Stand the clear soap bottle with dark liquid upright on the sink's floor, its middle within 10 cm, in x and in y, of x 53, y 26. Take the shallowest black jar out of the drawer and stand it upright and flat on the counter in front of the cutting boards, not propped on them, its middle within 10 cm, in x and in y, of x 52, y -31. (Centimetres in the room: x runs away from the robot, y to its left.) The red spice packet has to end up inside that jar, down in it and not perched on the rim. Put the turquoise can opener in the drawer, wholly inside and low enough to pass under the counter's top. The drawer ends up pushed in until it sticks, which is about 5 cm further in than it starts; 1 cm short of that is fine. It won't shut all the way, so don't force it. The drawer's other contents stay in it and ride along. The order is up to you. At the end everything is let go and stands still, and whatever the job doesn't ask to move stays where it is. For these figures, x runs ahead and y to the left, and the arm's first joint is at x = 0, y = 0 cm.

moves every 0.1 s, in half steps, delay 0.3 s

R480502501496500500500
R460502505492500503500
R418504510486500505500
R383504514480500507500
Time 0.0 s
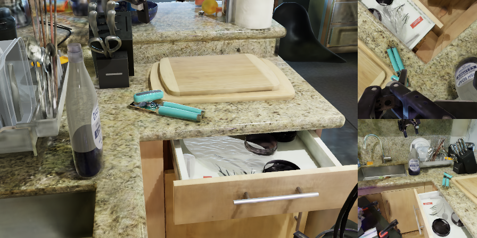C529 R496543420508597522436522426085e582475326

R345504521473500508500
R323506525469500508500
R327514526468500506500
R340522528470500506500
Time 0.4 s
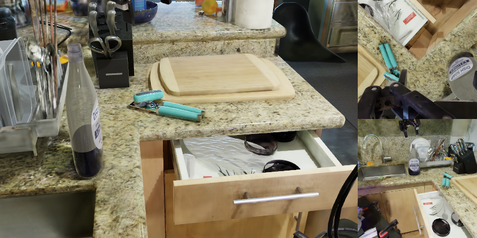C529 R487543420505598518437517425085e576474331

R379528521478502502500
R413530514484502501500
R448516506490502499500
R472500498492502499500
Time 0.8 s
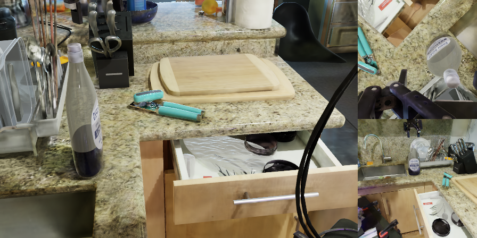C529 R465547423500600506437504422085e561476345

R486488495494504500500
R491484493
R493486492
R495488492
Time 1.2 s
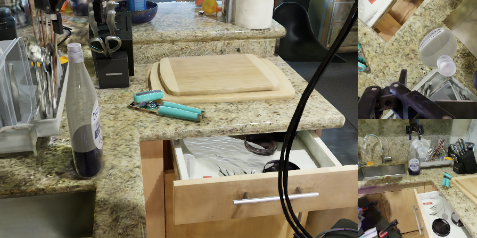C529 R457552425500600502437502422085e554479352

R496492494
R496496496
hold
R498504500
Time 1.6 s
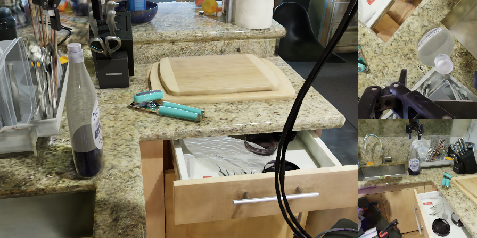C529 R457550425500600500437500423085e553480352

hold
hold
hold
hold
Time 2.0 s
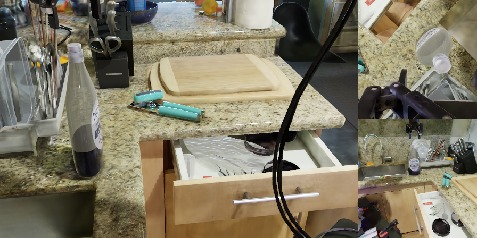C529 R456550424500600499436500423085e553480353

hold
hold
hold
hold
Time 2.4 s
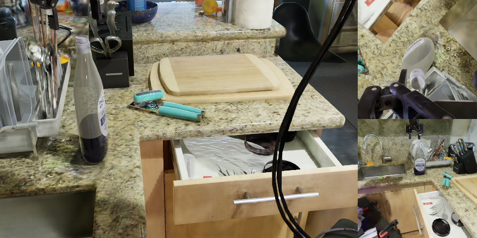C529 R456550424500600499436499423085e553480353

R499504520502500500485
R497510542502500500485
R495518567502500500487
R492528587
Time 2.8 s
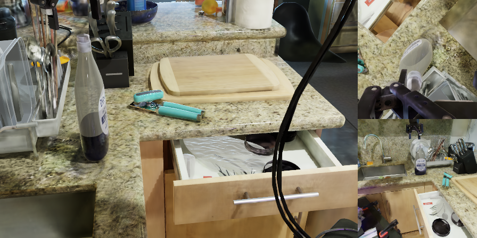C529 R456550425500600499436499423084e552480353

R494540579502496500490
R492548563502494500490
R491552541502494500493
R492550527504494500500
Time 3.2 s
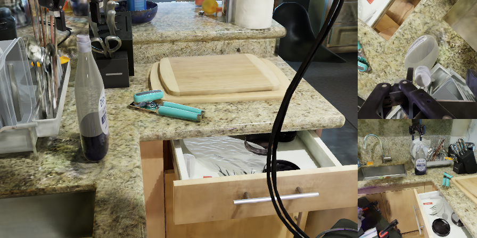C529 R456552431500600499434499425069e550481356

R493548519504494502500
R497546516506494502500
R499542514506494502500
R503536512506494502500
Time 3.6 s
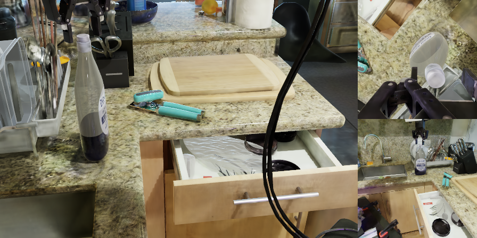C529 R455559435501600498434499425060e547484360

R505526510506494502500
R505516510506494502500
R505512510506494502460
R505510510506494502460
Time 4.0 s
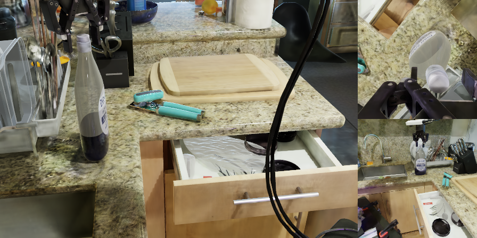C529 R454564436501600497434499425060e546485361

R505510510506494502460
R505510510506494502460
R509508507504496500461
R510506503504496500469
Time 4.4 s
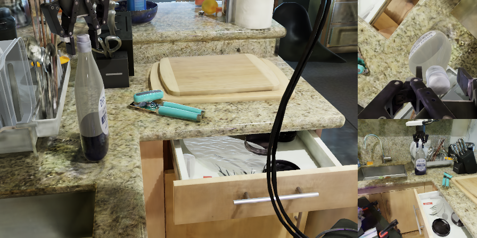C529 R454564436500600498435499424044e546485361

R510506503502498498474
R508506501502498500474
R506506502500500498475
R504506502
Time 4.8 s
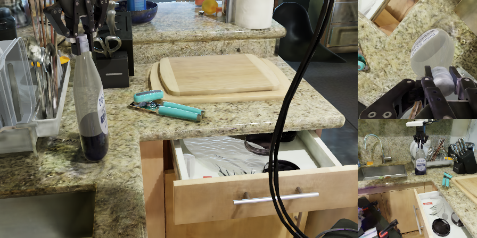C529 R454565437500600499436499423026e547485361

R502506502
R502506502
R502506502
R502506500
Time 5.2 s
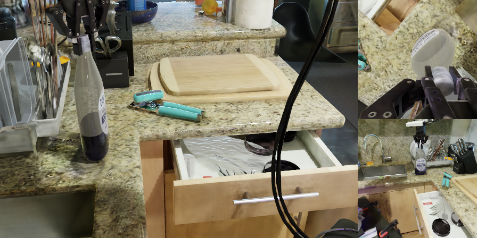C529 R455565437500600500437500423025e547484360

R502506500
R502506500
R502484500
R502462500
R501434486
R500406470
R497404430
R490414392
R484432363
R483452347
R479462345
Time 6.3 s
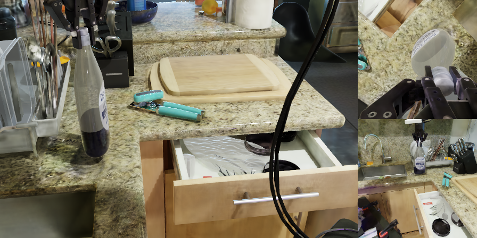C529 R455559433500600500437500422025e549483358

R473466350500506500490
R464468358500506502490
R454468365500508504490
R447470369500508504490
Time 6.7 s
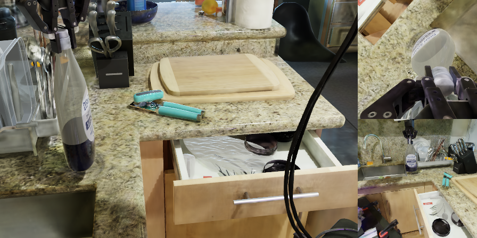C529 R451556413501600500439501421025e552479350

R441470372500508504490
R442494384500506506490
R444518396500506506490
R459552431500506504490
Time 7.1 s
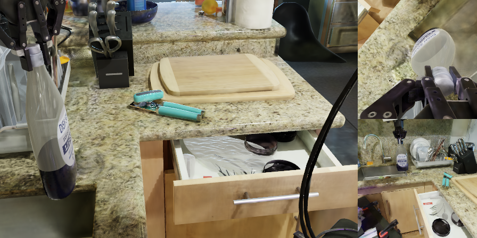C529 R446556395502600500439501421025e554478345

R471576460500508504490
R479592485500508504490
R484600497500508504490
R484600501500506502490
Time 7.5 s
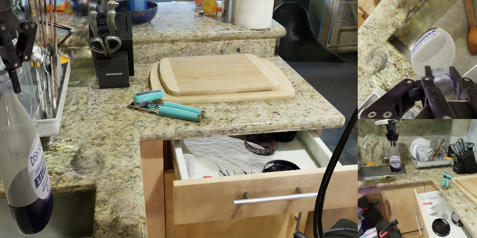C529 R439563378501600500439501421025e552478343

R484598501500506502490
R482588501500506504490
R480580501502508504490
R478554502502508504490
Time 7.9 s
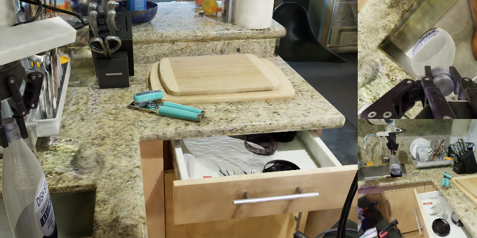C529 R439582376502600499439501421025e549480345

R478534502502508504490
R476516502502506504490
R476506504502506504490
R478498504502506504490
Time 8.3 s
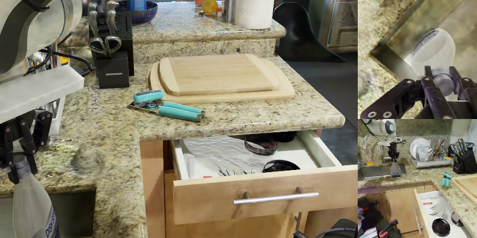C529 R440598376502600499439501421025e544482348

R480492501500508504490
R482490501500508504490
R484494501500508504490
R486498501500508504490
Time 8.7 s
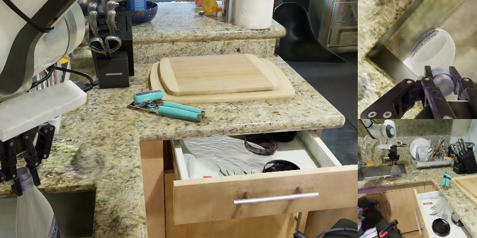C529 R440603376502600499439501421025e542483349

R488502499500508504490
R488502499500508502490
R488502501500508502490
R486502501500508502490
R486502501500508502490
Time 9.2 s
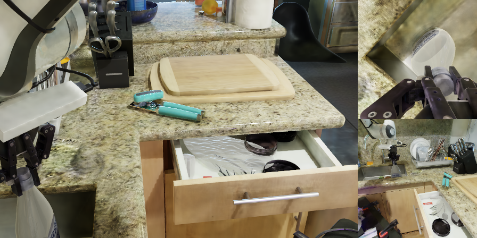C529 R440603376501600500439500421025e542483349

R486500501500508502540
R486498501500506502540
R486498501500506502540
R486496501500506502537
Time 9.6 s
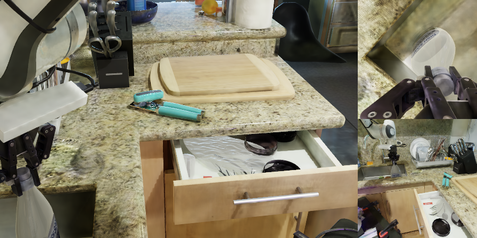C529 R440603376501600500439500421026e542483349

R484492501500506502528
R482490501500506502520
R484490501500506500511
R486490501
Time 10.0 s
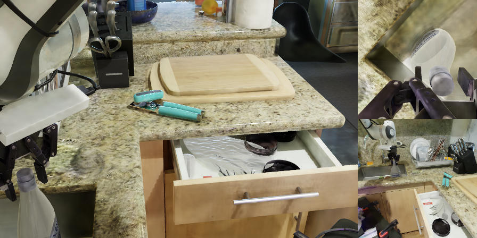C529 R440604376501600500439500421055e542483349

R488492501
R494496500
hold
hold
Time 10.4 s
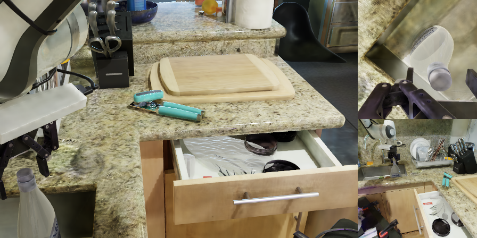C529 R439603376499600500437500423070e542483349

R504502500
hold
hold
hold
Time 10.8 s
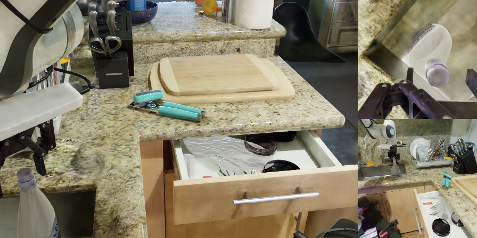C529 R438603376500600500436500423070e542483349

hold
hold
R502476500
R502456500
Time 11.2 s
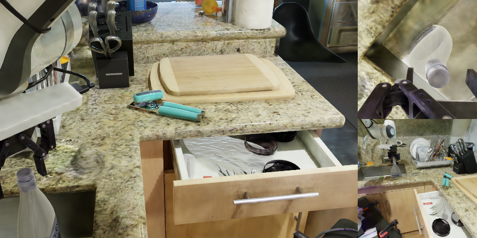C529 R438603376501600500436500423070e541483349

R502426500
R504404500
R533408514500504504500
R560420526500508504500
R606450551500516504500
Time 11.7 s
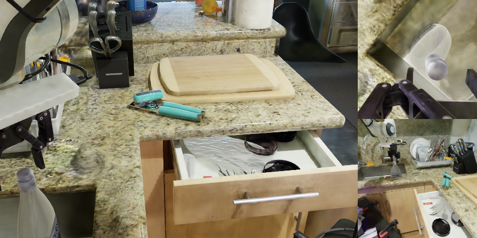C529 R438598377501600500436501423070e543483349

R643476570498522504500
R670496582498524506463
R683506585501524508463
R680514583503524510465
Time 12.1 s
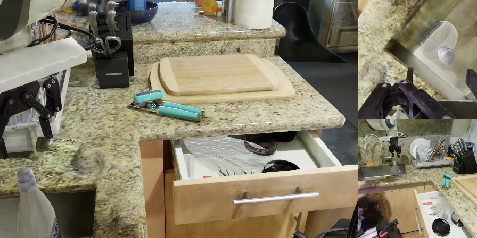C529 R444587383501600503432503427070e550479345

R676520580503524512474
R672526576505524514483
R668532578505524514492
R664534578505524514500
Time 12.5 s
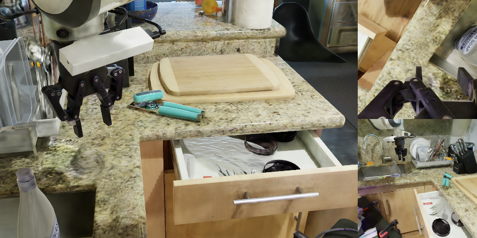C529 R468588399503600504422505437045e562476341

R664536582507524514500
R662536585509522511500
R663536587511522509500
R661534587511522509500
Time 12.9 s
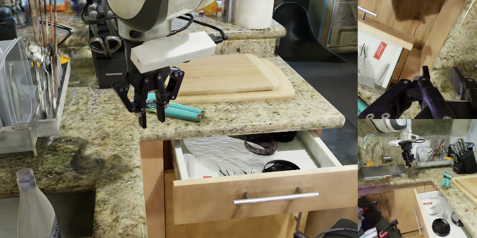C529 R493592413502600504414504450032e571474338

R659534587511522509500
R659534589511522509500
R657534591511522507500
R655542593510522505500
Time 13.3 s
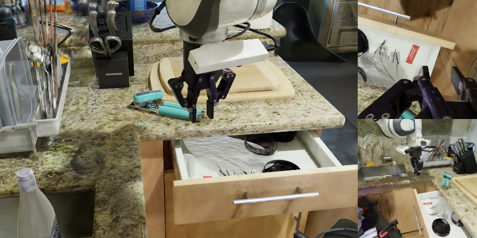C529 R517598428500600506407502463032e576474338

R651550595510522505500
R630576585510518503500
R608596576508516503500
R568620557506510504500
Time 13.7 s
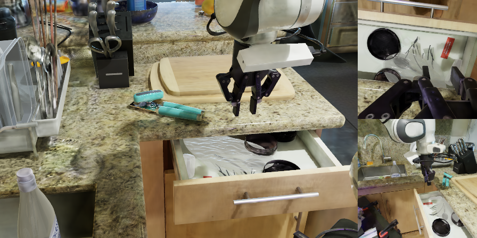C529 R542602442498600509403501477032e577474342

R541636543504504502500
R520644531
R510646523
R505624520
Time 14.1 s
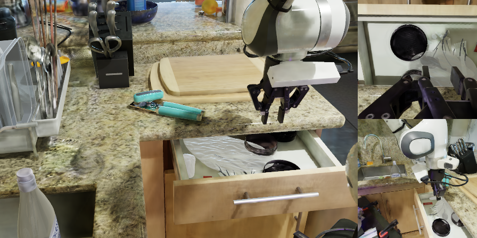C529 R558614450498599512401500485032e574477353

R505600518
R507560518506498502500
R509528517506498502500
R509506515506500504500
